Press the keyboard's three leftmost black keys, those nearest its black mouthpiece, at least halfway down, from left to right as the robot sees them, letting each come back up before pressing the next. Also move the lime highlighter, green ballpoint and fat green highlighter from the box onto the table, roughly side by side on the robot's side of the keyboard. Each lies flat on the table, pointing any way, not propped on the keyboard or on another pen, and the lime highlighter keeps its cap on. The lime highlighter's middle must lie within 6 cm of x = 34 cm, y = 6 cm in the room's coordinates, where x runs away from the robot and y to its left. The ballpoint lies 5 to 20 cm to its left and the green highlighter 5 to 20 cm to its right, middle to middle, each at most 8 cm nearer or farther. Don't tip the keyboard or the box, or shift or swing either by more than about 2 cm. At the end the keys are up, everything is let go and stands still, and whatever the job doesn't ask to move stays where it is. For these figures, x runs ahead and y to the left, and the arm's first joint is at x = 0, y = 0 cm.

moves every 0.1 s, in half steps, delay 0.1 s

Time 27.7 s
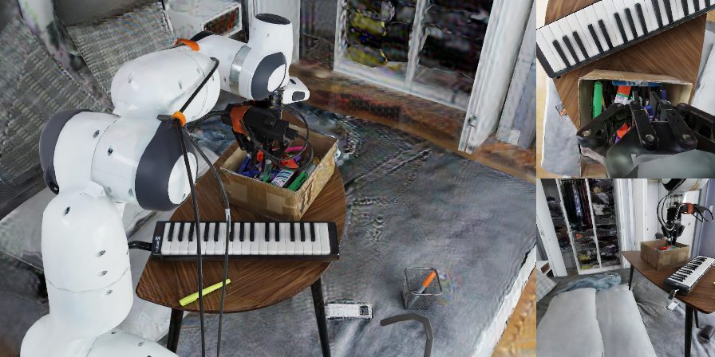C541 R496720512491600496407494535023e450631408

R522488572501482510500
R522486570503482512500
R517486557503484510500
R516488551503486510500
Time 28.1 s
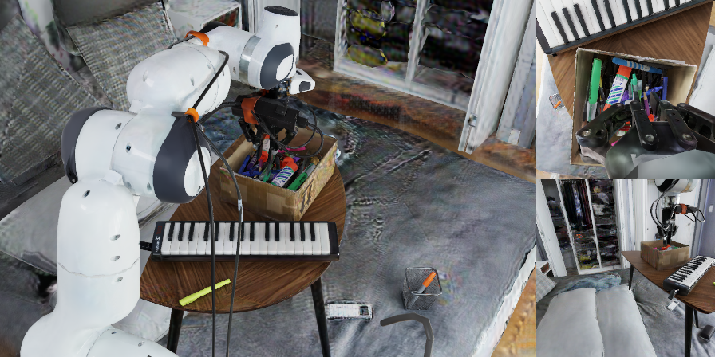C541 R499721520490599494405492529023e453636416

R512488547503488510500
R508486544503488510500
R507486542503488510500
R505486538503488508500
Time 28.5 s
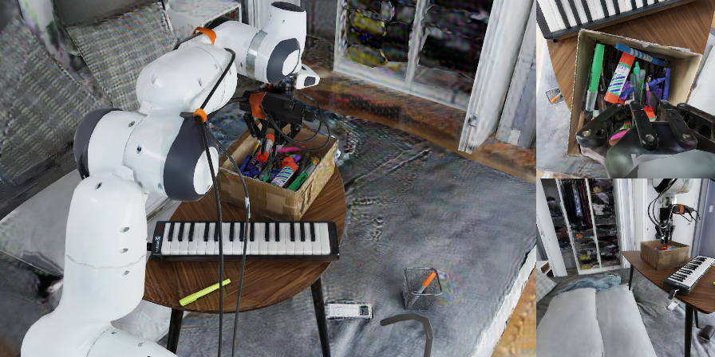C541 R501721524489599494404491526023e455640421

R505488538503490508500
R503488536503490508500
R503488532503490508500
R500488526503490508500
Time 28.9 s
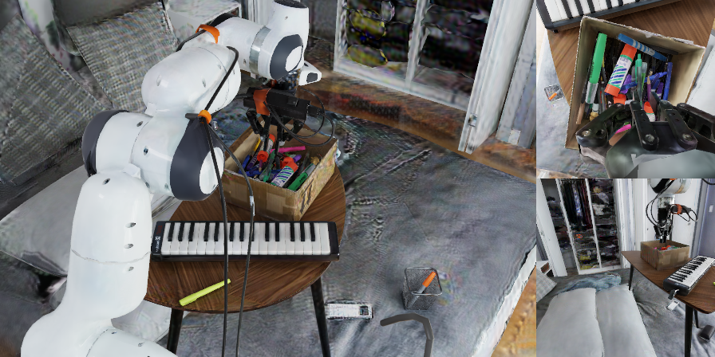C541 R502721527489599493403491524023e457643424

R498488522503492508500
R495486518503494508500
R493486515505494508500
R493486513505494508500
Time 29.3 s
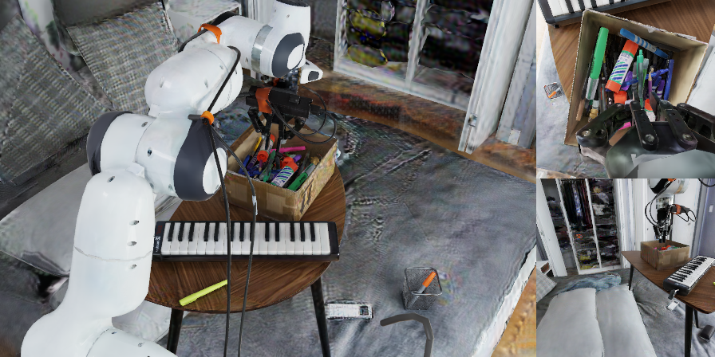C541 R503721528489599493403491523023e457644425

R493486513505494508500
R495488510503496508500
R497494508
R498500506
